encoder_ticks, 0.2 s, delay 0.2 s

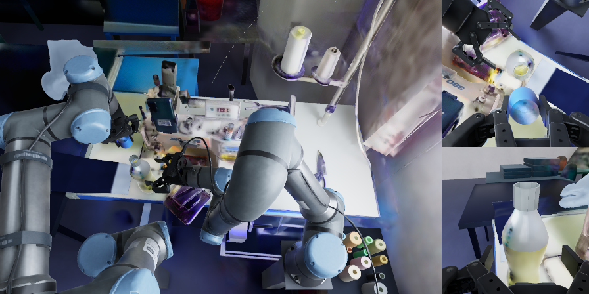R joints -16 -126 -131 58 91 -1, 298 232 171, 25 92 -31, 97 -26 0, 88. L joints -74 -64 -114 -93 90 -192, 330 286 331, 1 0 -100, -45 89 -1, 41. Camera -125 -21 1065, 51 0 -86, 0 -100 1
1862,619,561,2711,3086,2035,88,1206,1324,756,994,3069,-133,41

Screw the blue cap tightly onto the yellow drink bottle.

1858,609,575,2706,3097,2031,87,1209,1327,750,997,3069,-180,1
